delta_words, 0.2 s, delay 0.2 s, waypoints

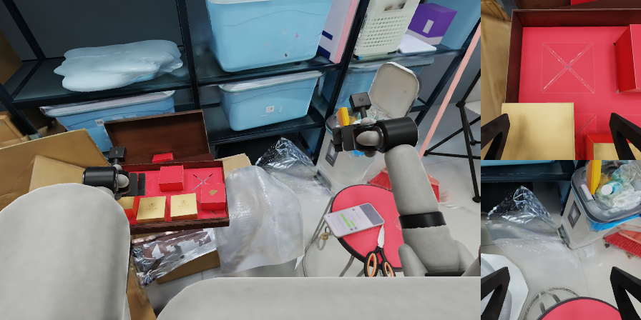R 326 454 537, 11 65 75, 98 -19 2, 89. L -363 596 465, -16 80 57, 98 10 14, 89. Base. Camera 697, 0 72 70, 100 1 0

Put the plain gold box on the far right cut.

R away 1 tipaway 0 close 1 L left 15 down 5 near 17 tipaway 0 open 1 B500500500
